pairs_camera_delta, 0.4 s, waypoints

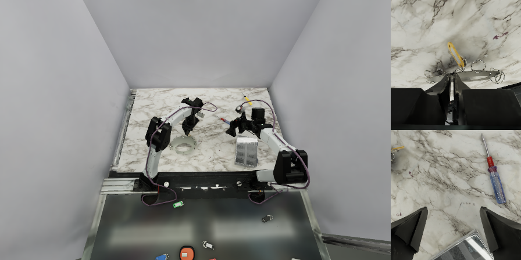R 228 -15 968, -65 -16 74, 70 -49 51, 84. L -51 19 1005, 0 50 86, 82 50 -29, 3. Camera 952, 0 -50 -87

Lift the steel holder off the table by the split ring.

R: position x=+0 y=+0 z=+0 rotation rx=+0.1 ry=+0.0 rz=+0.0 | L: position x=+0 y=+1 z=+3 rotation rx=-0.2 ry=-0.1 rz=-0.3 grip=-3
